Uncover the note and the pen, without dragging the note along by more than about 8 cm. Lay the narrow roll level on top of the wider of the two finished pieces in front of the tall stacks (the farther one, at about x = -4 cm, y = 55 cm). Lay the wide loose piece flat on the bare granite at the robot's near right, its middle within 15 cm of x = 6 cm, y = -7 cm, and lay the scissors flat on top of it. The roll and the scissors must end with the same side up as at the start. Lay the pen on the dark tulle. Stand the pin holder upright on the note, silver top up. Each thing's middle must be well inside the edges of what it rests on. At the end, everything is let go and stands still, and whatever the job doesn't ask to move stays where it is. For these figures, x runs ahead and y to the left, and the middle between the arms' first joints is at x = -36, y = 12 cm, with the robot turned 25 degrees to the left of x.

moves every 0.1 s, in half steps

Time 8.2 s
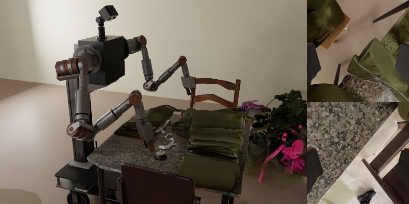C520 R501693595523597491534483407072e424666586 L580691807526596492534483407072e504672802

R519496493501504496500e506502506
R564484472503512484500e525508523
R615468448508522469500e549516546
R646456421510532458500e570516568
R651460400512540457500e586510586
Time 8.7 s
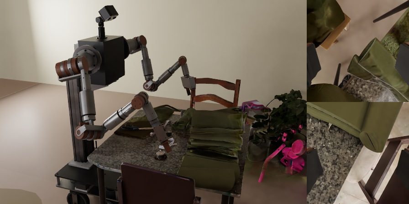C520 R527685581545589490509484402072e435669598 L580691807526596492534483407072e504672802

R640478394514542463500e599498598
R616508403513540472500e601486604
R593538434515534482500e598476605
R573562473514524491500e585466599
R558566507512514498500e567466584
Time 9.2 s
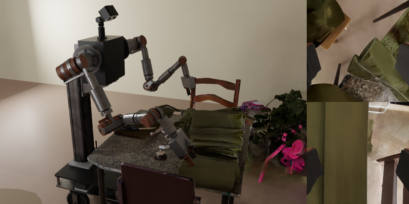C520 R554693563558580483475498403072e459664623 L580691807526596492534483407072e504672802

R543560525511508500500e551468564
R526534518e526482537
R508514510e509494514
hold
R496502495
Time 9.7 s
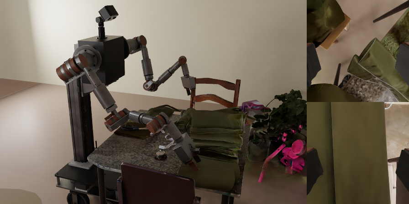C520 R560700567557581486473502404072e465660632 L580691807526596492534483407072e504672802

R498502494
R498500494
R497500497
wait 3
R500512500
R500524500
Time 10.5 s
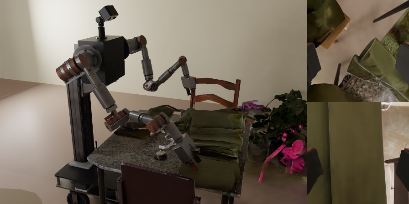C520 R560699566558580484473501404072e465660631 L580691807526596492534483407072e504672802

R500528500
R498530501
R498524501
R500524500
R500526500
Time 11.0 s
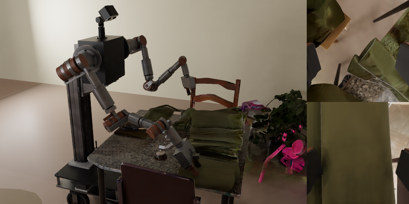C520 R560707566558580485473501404072e464662631 L580691807526596492534483407072e504672802

R498528501500502500500
R498528501
R498526501
R500516500
R500510500
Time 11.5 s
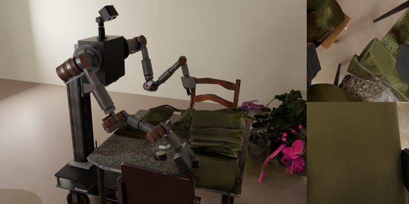C520 R560713566557580484472501404072e462663631 L580691807526596492534483407072e504672802

R500506500500500500460
R500502500500500500460
R500500500500500500460
R500500500500500500460
R498500501500500500460
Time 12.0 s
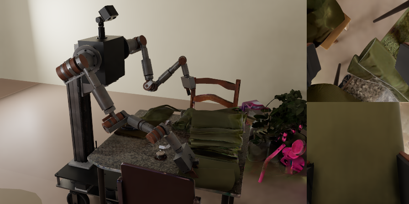C520 R560714566557580484472501404052e462663631 L580691807526596492534483407072e504672802

R498500501500500500460
R500488500
R500476500
R500472500
R500472500
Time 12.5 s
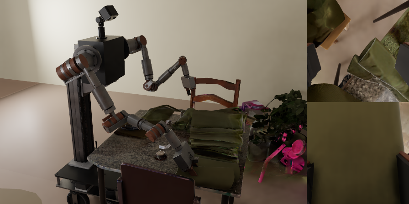C520 R559711566557581484473501404052e462663632 L580691807526596492534483407072e504672802

R502482499
R502482499
R500474500
R500470500
R500472500
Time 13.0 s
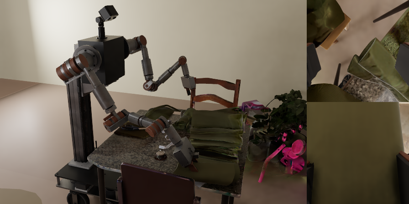C520 R559704566557581484472501404052e464661632 L580691807526596492534483407072e504672802

R500482500
R502492499
hold
hold
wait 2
R512484517503496497490e502496499
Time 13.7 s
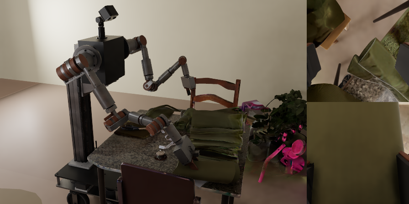C520 R559702566557581484472501404052e465661632 L580691807526596492534483407072e504672802

R544438567509486490490e508492499
R573380631515472482490e513484500
R575342688516458479490e517480500
R552326736517444481490e519476499
R511332760514436486490e520474497
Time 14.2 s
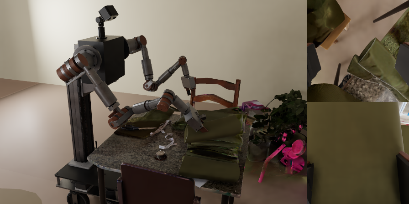C520 R574670608568572516505517402052e468657632 L580691807526596492534483407072e504672802

R466358751510434492490e518476496
R434394718503438497490e516478496
R425430661498450501490e511482496
R446464592496470501490e508488497
R482488532498490501490e504494499
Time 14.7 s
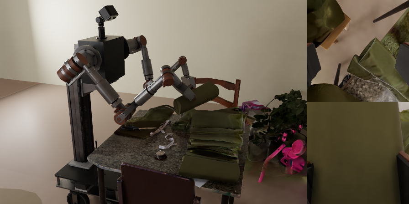C520 R560645658553569549552520417052e471652631 L580691807526596492534483407072e504672802

R498498505
hold
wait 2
R503502514500496500490e503498501
R511504549501488497490e505492509
R520508595501476497490e511488519
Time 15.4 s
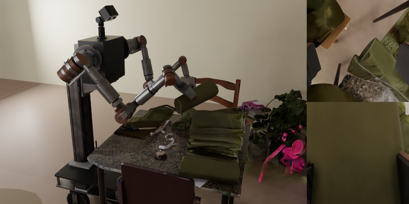C520 R561645665550569553557520420052e472651632 L580691807526596492534483407072e504672802

R519518636501468497490e517480530
R515524671501462497490e517476536
R504540688499460498490e519470540
R493554692497460499490e518468543
R481572688493464498490e518466544
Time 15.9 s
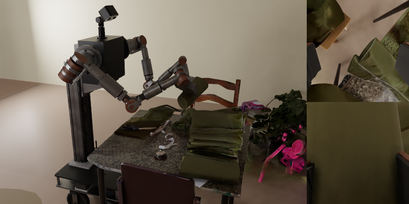C520 R564654708532568566580519442051e477645641 L580691807526596492534483407072e504672802

R473586667490468497490e516466543
R472598634487474498490e514464539
R477606602482480496490e514462538
R486604567481486494490e512464534
R498592535482492492490e510470528
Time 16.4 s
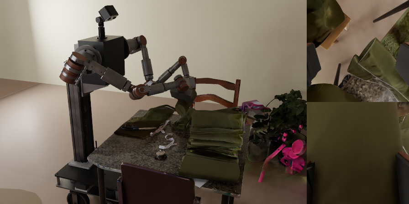C520 R558683742520576561591508459051e480635652 L580691807526596492534483407072e504672802

R504580511480494492490e506474523
R507554502485496493490e505478519
R506530498492498495490e503488508
R502510499e501496504
hold
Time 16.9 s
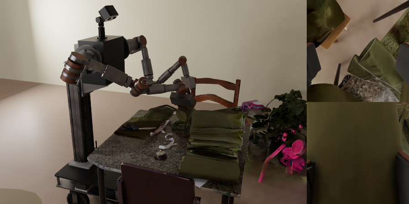C520 R559694742523581555592501461051e481631655 L580691807526596492534483407072e504672802

hold
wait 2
R500512500
R500524500
R500528500
R498528501
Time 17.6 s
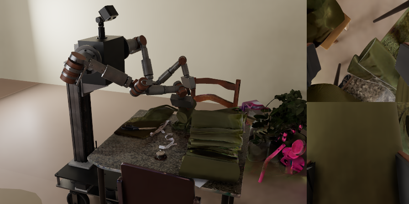C520 R560697742523580555592500461051e481631656 L580691807526596492534483407072e504672802

R498528501
R498518501
R498510501
R500508500
R500506500500500500522
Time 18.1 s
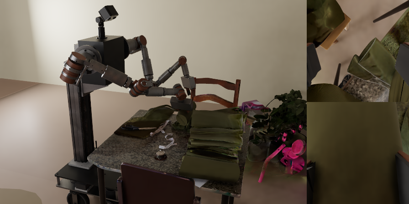C520 R560701742523581555592500461055e480632658 L580691807526596492534483407072e504672802

R500502500500500500522
R500500500500500500514
hold
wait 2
R500488500
R500476500
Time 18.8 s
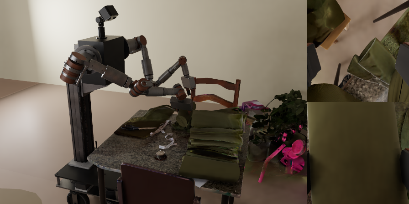C520 R559701743523581555592500461073e480632658 L580691807526596492534483407072e504672802

R500472500
R502472499
R502476499
R502476499
R502474499
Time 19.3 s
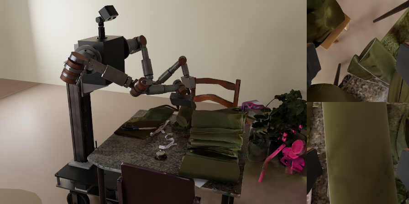C520 R559694743523580555592501461073e481631655 L580691807526596492534483407072e504672802

R502472499
R502472499
R502476499
R500488500
hold
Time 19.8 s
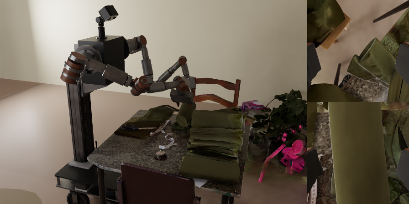C520 R559689743523580555592500461073e482629654 L580691807526596492534483407072e504672802

hold
hold
R503494497e499502498
R509474488501500497500e499506492
R518448474504500492500e497516480
R536426447502502487500e495522470
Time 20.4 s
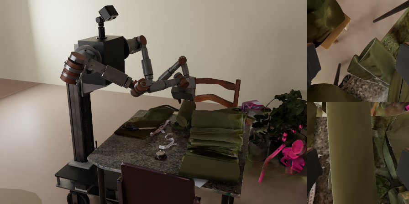C520 R563680738526579555592496461073e482631651 L580691807526596492534483407072e504672802

R551408413500508483500e495526463
R569396368498518477500e492530456
R575398326494528477500e491530452
R574402288490538478500e490528450
R558410266489544481500e489526451
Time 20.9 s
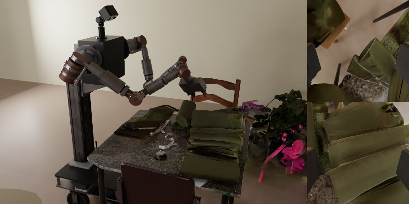C520 R581652694554574540578475442073e480638640 L580691807526596492534483407072e504672802

R537422257489546483500e487526454
R514440282489544487500e488522460
R498460330491536493500e491514469
R495476398496522495500e494508483
R496492461499508498500e497504492
